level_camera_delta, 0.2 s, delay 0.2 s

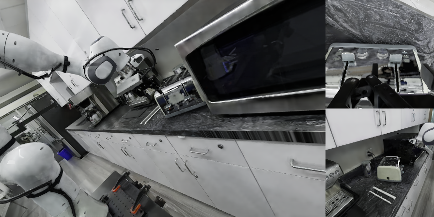R -155 183 764, 15 94 31, -93 3 36, 63. Camera 371, -20 32 93, 85 53 0

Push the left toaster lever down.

R485498490500501502520
